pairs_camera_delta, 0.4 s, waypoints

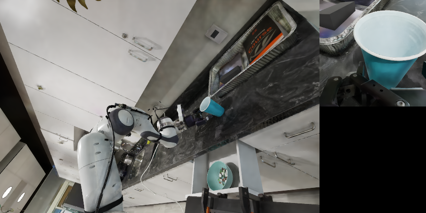R 302 26 920, 84 -47 -29, -4 48 -88, 88. Camera 529, -88 -43 -20

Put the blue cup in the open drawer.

position x=+26 y=-11 z=+2 rotation rx=-0.8 ry=-1.5 rz=+1.0 grip=-7
